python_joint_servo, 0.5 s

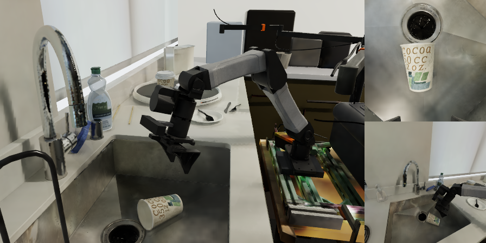R joints 32 129 116 -59 -3 -11, 401 250 -15, 24 20 -95, 68 -73 2, 74. Camera 280 972 403, 15 -92 -36, -99 -16 1
arm.servo_j([0.559, 2.250, 2.029, -1.032, -0.046, -0.184])
arm.gripper.move(0.074)

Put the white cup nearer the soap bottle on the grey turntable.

arm.servo_j([0.600, 2.545, 2.265, -1.145, -0.044, -0.210])
